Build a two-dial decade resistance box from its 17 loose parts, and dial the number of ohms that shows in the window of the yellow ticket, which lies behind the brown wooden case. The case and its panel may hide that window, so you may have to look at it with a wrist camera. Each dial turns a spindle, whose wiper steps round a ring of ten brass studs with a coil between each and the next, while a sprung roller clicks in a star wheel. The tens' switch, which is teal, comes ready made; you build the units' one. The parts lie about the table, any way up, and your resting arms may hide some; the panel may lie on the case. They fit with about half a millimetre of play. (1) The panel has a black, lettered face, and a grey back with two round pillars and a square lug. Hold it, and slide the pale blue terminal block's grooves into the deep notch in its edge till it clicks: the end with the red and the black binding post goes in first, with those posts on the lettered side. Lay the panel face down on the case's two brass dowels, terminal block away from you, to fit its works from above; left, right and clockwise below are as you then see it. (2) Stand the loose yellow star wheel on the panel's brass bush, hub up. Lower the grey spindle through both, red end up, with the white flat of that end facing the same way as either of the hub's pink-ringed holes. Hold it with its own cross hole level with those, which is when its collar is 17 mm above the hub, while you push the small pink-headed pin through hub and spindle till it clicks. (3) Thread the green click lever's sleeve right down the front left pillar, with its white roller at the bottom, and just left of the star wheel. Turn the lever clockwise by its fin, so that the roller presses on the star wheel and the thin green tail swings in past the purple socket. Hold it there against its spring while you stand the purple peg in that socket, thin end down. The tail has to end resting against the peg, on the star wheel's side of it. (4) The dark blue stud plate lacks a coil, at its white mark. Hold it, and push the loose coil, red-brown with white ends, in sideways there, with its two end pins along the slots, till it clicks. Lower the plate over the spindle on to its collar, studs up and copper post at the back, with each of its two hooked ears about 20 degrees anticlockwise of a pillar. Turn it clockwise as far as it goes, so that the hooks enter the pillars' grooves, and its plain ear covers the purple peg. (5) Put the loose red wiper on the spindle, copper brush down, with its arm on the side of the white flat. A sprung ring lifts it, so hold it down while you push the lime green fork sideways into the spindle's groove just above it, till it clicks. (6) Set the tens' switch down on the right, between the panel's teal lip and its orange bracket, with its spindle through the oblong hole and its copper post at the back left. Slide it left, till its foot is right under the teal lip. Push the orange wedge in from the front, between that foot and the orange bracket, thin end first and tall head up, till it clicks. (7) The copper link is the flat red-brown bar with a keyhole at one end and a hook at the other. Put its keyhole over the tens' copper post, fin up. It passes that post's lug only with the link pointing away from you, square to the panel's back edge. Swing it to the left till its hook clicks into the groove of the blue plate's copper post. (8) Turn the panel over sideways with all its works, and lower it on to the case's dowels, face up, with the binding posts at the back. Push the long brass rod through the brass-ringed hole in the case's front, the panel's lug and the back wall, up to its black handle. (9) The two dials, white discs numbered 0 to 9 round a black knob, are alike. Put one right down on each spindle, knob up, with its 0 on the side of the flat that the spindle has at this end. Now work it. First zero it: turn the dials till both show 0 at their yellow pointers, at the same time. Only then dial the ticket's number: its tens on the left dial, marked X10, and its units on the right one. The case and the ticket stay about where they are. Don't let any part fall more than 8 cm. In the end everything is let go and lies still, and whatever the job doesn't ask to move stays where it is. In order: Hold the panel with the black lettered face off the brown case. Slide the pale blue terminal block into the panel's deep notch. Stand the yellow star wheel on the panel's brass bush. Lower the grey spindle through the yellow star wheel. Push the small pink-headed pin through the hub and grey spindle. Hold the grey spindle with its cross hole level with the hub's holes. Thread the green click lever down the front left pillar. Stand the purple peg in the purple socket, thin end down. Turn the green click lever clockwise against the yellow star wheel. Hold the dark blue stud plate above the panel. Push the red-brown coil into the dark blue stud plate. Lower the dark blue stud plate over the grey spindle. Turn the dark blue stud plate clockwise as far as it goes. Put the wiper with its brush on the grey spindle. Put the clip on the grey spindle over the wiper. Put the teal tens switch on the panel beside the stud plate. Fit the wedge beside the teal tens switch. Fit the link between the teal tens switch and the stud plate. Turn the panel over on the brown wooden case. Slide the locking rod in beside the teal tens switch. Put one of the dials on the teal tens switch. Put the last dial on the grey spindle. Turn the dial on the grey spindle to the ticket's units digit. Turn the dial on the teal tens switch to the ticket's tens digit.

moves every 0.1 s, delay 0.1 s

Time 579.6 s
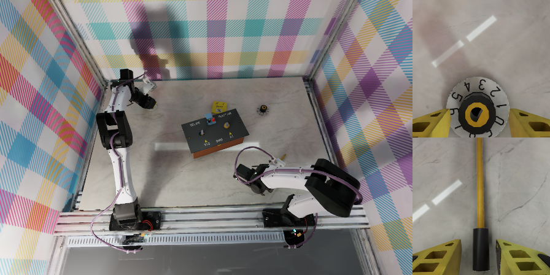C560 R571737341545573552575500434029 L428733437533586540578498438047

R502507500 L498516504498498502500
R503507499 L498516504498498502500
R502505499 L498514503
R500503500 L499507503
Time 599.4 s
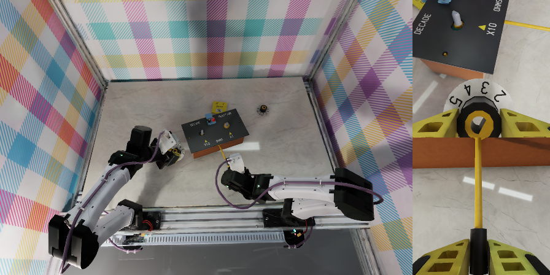C560 R525724340474570566594502534014 L471703351562567541555500417032

R502501500
R502501500
R501500501
R500500503
R499500504
R498500506
R497499509
R495499511
R493499513
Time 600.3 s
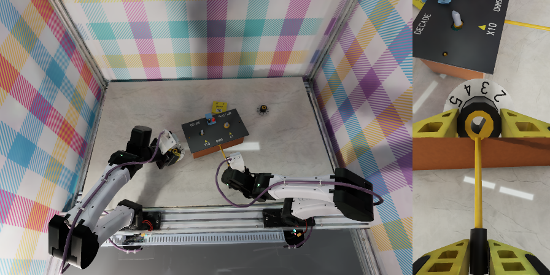C560 R525724341474571566594503533014 L471703351562567541555500417032

R493499515
R493498516
R493498515
R494498512
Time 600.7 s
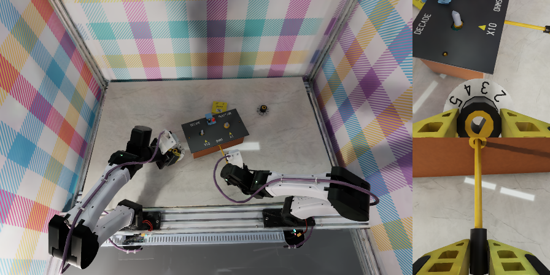C560 R524724345474570566594504533013 L471703351562567541555500417032

R495498511
R495498511
R494498512
R494498512
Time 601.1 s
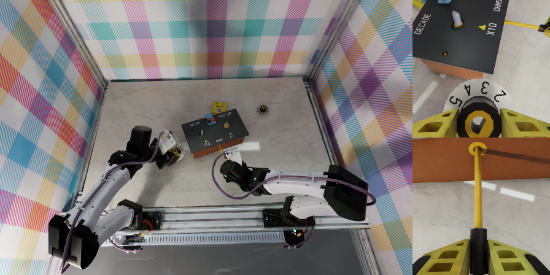C560 R523724347474571566594504533013 L471703351562567541555500417032

R494498511
R495498509
R496498507
R497498505
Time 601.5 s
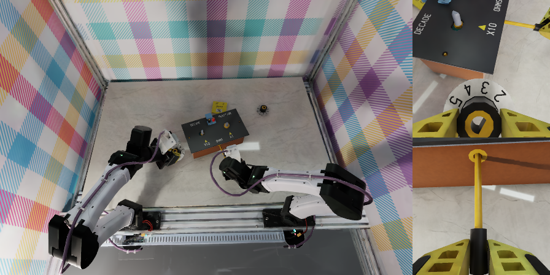C560 R522724349474571566594504533014 L471703351562567541555500417032

R497499504
R497499504
R497499504
R498499502
